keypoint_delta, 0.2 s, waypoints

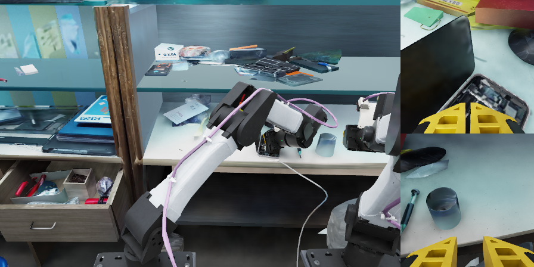R 438 398 694, 16 47 87, 98 0 -18, 18. L 237 481 848, -31 44 84, 93 -6 37, 0. Camera 510, 0 48 88, 100 0 0

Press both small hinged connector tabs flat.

R500500500495500501504500499 L492525506500510495500509495
